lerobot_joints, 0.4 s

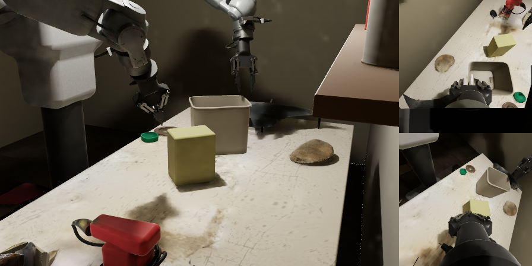R joints 56 36 -103 110 30 6 -47, 397 -82 188, -3 50 -86, 73 60 33, 0. L joints 108 37 -52 -89 -70 25 42, 511 327 204, 20 -32 -93, -85 -53 0, 43. Camera 872 -959 505, -36 87 -33, 92 38 0
{"right_j1.pos": 55.8, "right_j2.pos": 35.8, "right_j3.pos": -103.1, "right_j4.pos": 110.2, "right_j5.pos": 30.2, "right_j6.pos": 6.4, "right_j7.pos": -47.3, "right_grip.pos": 0, "left_j1.pos": 107.5, "left_j2.pos": 37.3, "left_j3.pos": -51.8, "left_j4.pos": -89.1, "left_j5.pos": -70.0, "left_j6.pos": 24.5, "left_j7.pos": 41.9, "left_grip.pos": 48}

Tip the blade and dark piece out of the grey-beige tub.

{"right_j1.pos": 55.8, "right_j2.pos": 35.8, "right_j3.pos": -103.1, "right_j4.pos": 110.2, "right_j5.pos": 30.2, "right_j6.pos": 6.4, "right_j7.pos": -47.3, "right_grip.pos": 0, "left_j1.pos": 111.2, "left_j2.pos": 38.9, "left_j3.pos": -52.9, "left_j4.pos": -87.5, "left_j5.pos": -70.4, "left_j6.pos": 22.2, "left_j7.pos": 41.2, "left_grip.pos": 49}
